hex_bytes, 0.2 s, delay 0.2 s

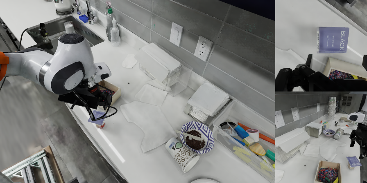R -179 621 440, 1 100 3, -96 1 27, 88. Camera 769, 0 76 64, 100 0 0

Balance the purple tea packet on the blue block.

7FE8067FA800800800004
